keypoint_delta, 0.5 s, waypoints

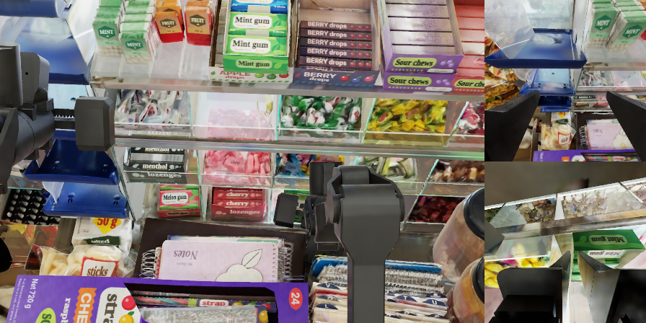R 162 1067 562, 10 85 52, -98 -2 21, 9. L -242 624 482, 6 64 76, 100 -2 -7, 86. Camera 1061, 0 84 54, 100 0 0

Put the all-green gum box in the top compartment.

R502497501503507487494507489 L500500500
